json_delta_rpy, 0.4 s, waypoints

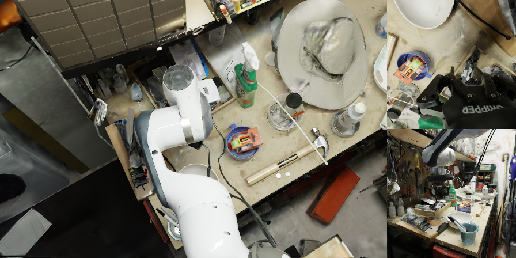R 672 -30 104, -2 -9 -100, 82 57 -6, 54. Camera 328 157 1273, 26 -15 -95, -49 -87 0

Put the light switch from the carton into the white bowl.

{"arm": {"position": {"x": 48.9, "y": -31.2, "z": -13.8}, "rotation": {"roll": -0.8, "pitch": 7.4, "yaw": -13.1}}}
